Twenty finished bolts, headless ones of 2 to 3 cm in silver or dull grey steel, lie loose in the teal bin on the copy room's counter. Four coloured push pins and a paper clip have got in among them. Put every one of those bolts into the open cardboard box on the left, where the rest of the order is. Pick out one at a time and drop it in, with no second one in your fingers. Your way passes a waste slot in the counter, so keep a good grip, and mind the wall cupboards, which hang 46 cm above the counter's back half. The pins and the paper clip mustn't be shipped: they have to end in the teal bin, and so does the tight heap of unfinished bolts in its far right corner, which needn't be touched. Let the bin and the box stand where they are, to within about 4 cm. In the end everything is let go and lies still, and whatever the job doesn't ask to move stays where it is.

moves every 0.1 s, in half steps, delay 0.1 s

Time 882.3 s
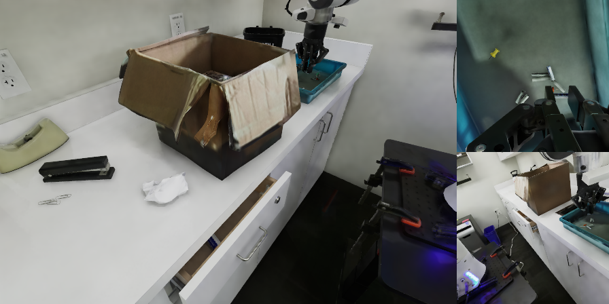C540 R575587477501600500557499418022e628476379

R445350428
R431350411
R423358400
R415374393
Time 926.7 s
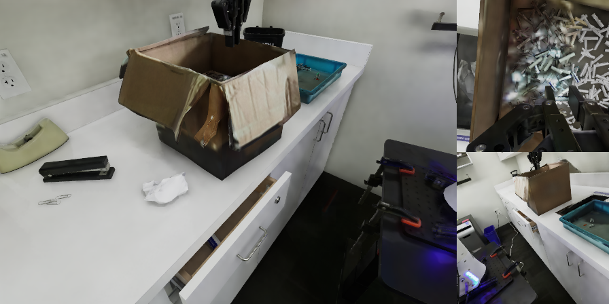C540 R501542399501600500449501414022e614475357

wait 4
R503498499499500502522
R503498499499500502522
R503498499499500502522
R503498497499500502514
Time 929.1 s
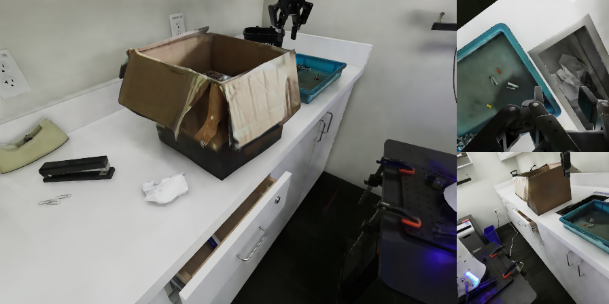C540 R547556455501600499404501472044e627471368

R543654597501544503500
R539660593501542503500
R528658579504536502500
R523654570504532502500
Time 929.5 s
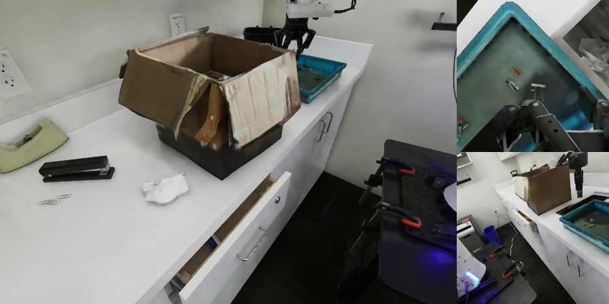C540 R556578469501600498400501494044e622477375

R511634552504522502500
R504616539504512502500
R496584527504506502500
R492562518
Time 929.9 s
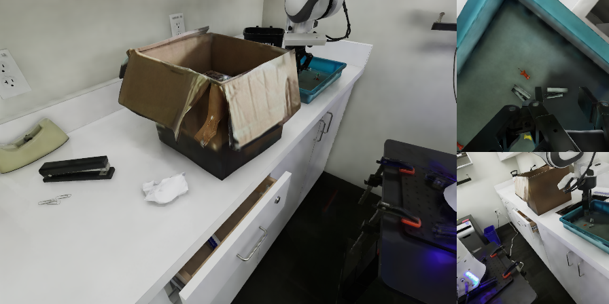C540 R560598475501600499400501505044e616484381

R490534513
R490518513
R491508511
R491504511
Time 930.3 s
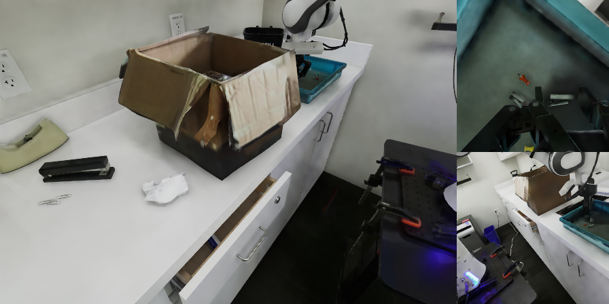C540 R560604476501600499400501506044e614486383

R491504511
R491504511
R493506510
R494506508
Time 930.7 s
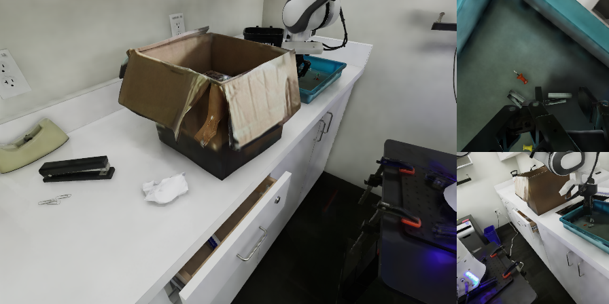C540 R559604476500600500400500506044e614487383

R497506507
R497504505
R497500505
R498498504
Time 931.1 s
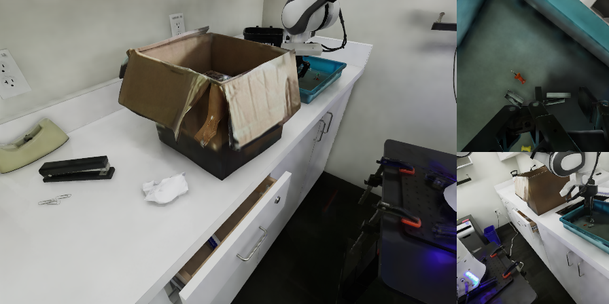C540 R559605477500600500400500506044e614487383

hold
hold
hold
R504500500
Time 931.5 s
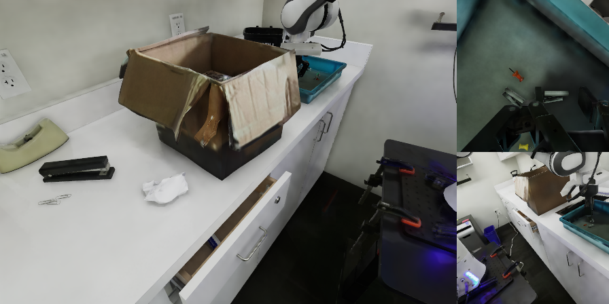C540 R559604477500600500400500506044e614487383

hold
hold
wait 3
R500504496498512499500
R500508496498524499500
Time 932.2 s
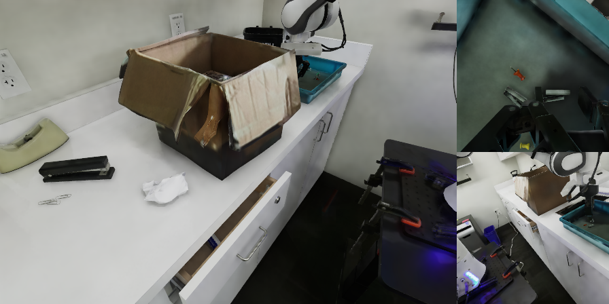C540 R559604477500600500400500506044e614487383

R499510497498524499500
R499512497499518497500
R497508497501512498500
R495504497501508498500
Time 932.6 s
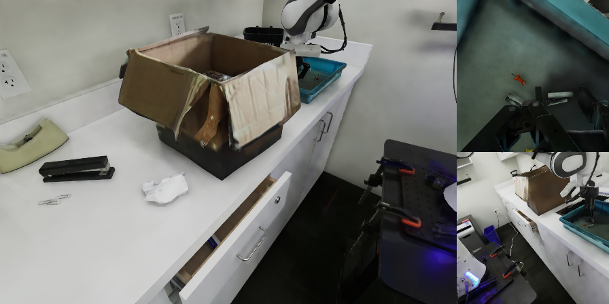C540 R559606477499600499401499513044e613488384

R495500497501508498500
R494498499501508498500
R496498498501506498500
R496500498501506498500
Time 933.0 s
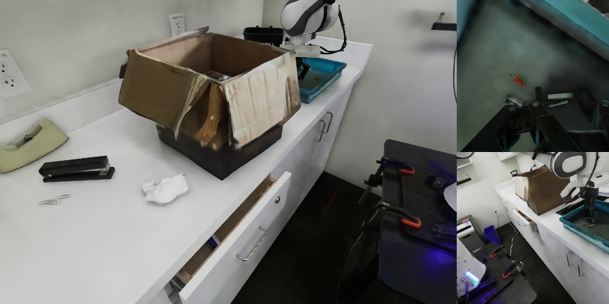C540 R559606477499600499401499514044e613488384

hold
hold
hold
hold
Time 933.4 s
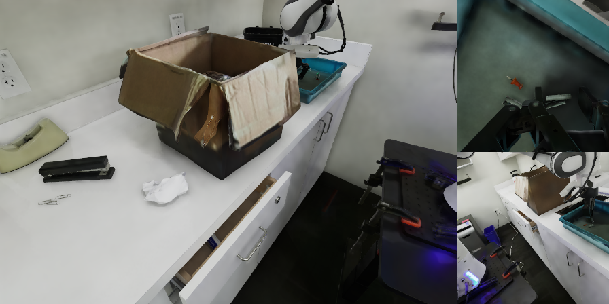C540 R558606477500600499401500516044e612488383

hold
R502504501
R500508500
R499510502
R499512502
R498512504
